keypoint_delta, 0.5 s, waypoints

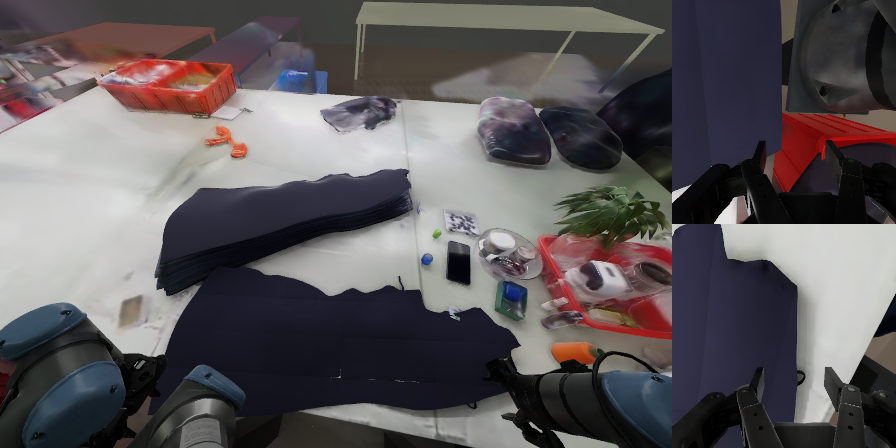R 362 607 -28, 0 100 0, 21 0 -98, 62. L -418 607 -57, 0 93 -38, -2 -38 -92, 61. Camera 680, 0 80 60, 100 0 0

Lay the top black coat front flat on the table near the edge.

R500438501 L499438500500499497500502505
